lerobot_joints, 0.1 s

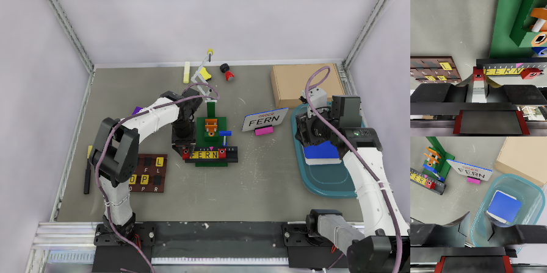R joints -1 59 57 -45 -18 -19, 272 -265 200, 64 31 -71, 44 -90 0, 39. L joints -31 111 84 -61 1 -31, 277 114 64, 0 -2 -100, 0 -100 2, 25. Camera -167 8 959, 49 4 -87, 1 -100 -4
{"right_j1.pos": -0.6, "right_j2.pos": 58.6, "right_j3.pos": 56.5, "right_j4.pos": -44.9, "right_j5.pos": -18.2, "right_j6.pos": -19.1, "right_grip.pos": 43, "left_j1.pos": -31.2, "left_j2.pos": 111.0, "left_j3.pos": 83.6, "left_j4.pos": -61.4, "left_j5.pos": 0.8, "left_j6.pos": -31.5, "left_grip.pos": 27}

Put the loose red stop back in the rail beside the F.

{"right_j1.pos": -0.6, "right_j2.pos": 58.6, "right_j3.pos": 56.5, "right_j4.pos": -44.9, "right_j5.pos": -18.2, "right_j6.pos": -19.1, "right_grip.pos": 44, "left_j1.pos": -31.5, "left_j2.pos": 110.6, "left_j3.pos": 83.3, "left_j4.pos": -60.5, "left_j5.pos": 1.6, "left_j6.pos": -31.6, "left_grip.pos": 18}
